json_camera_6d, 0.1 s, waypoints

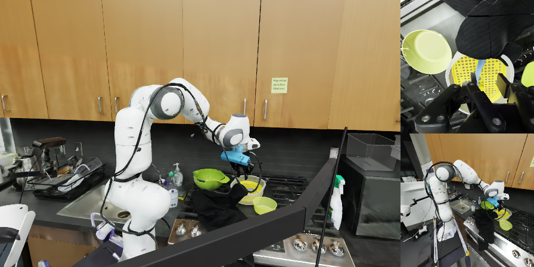R 221 224 1142, 12 90 41, -79 -17 59, 39. Camera 861, 0 -98 -22
{"arm": {"position": [0.221, 0.224, 1.142], "rotation": [-0.603, 0.394, -0.693, -0.789, -0.166, 0.592], "gripper": 0.039}}

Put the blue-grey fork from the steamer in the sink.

{"arm": {"position": [0.253, 0.247, 1.188], "rotation": [-0.622, 0.439, -0.648, -0.761, -0.145, 0.632], "gripper": 0.040}}
